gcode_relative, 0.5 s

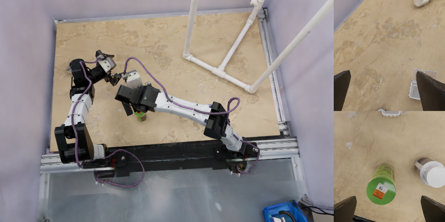R 213 119 161, 45 19 -87, 35 -94 -3, 82. L 393 207 187, 58 -78 -24, -81 -54 -23, 86. Camera -123 19 1215, 27 -1 -96, -6 -100 -1

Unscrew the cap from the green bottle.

T1 G91 G1 X-8.0 Y4.1 Z-12.9 A-1.4 B0.1 C-3.2 S81.9
T2 G91 G1 X0.0 Y0.0 Z0.0 A0.0 B0.0 C0.0 S86.8
